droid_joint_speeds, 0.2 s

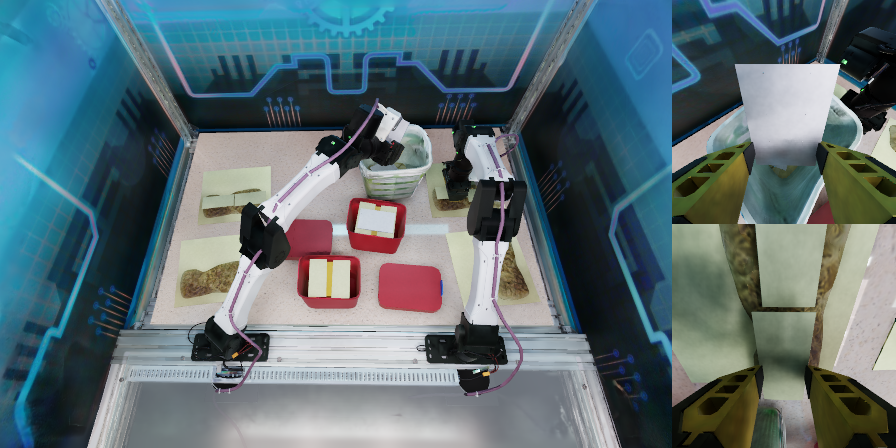R joints -2 138 122 -74 0 84, 468 -325 42, -1 0 -100, -100 -6 1, 41. L joints -40 136 138 -37 0 -1, 502 -111 232, 63 -52 -57, -64 -77 0, 63. Camera -155 -9 975, 48 4 -88, 1 -100 -4

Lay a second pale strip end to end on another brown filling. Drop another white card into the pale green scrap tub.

[0.00, 0.01, 0.01, 0.00, 0.00, 0.00, 0.63, 0.00, 0.01, 0.03, -0.02, 0.01, 0.01, 0.44]
